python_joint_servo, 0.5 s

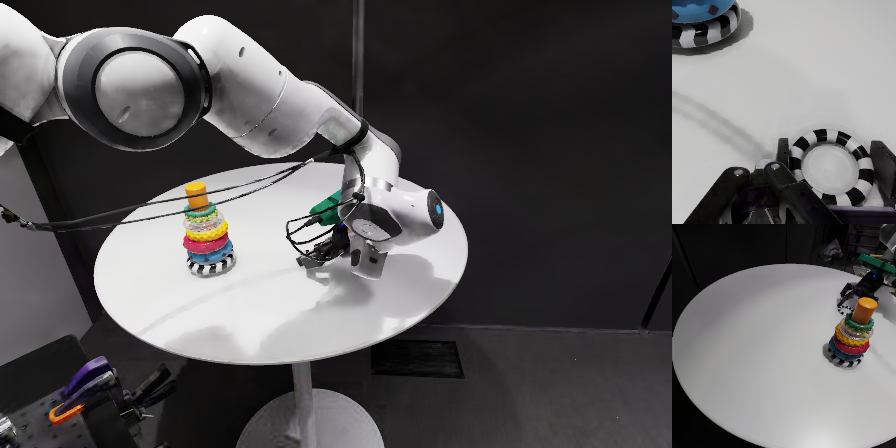R joints -4 55 -6 -81 57 100 41, 644 91 12, -16 81 -57, 98 19 0, 61. Camera 170 -488 518, 60 62 -50, 71 -70 -1
arm.servo_j([-0.077, 0.968, -0.108, -1.408, 0.994, 1.747, 0.716])
arm.gripper.move(0.061)

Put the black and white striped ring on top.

arm.servo_j([-0.053, 0.808, -0.128, -1.528, 0.988, 1.720, 0.749])
arm.gripper.move(0.051)
